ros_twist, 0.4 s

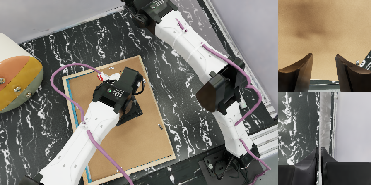R 566 -250 187, 64 -55 -54, 2 -69 73, 5. L 266 -4 78, 14 -6 -99, 9 -99 7, 40. Camera 142 2 757, 27 -10 -96, -35 -94 0

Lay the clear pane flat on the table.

right_twist: {linear: {x: 0.004, y: 0.044, z: -0.061}, angular: {x: 0.05, y: -0.02, z: 0.01}}
right_gripper: {position: 0.020}
left_twist: {linear: {x: 0.073, y: 0.123, z: -0.008}, angular: {x: 0.01, y: 0.11, z: -0.10}}
left_gripper: {position: 0.058}
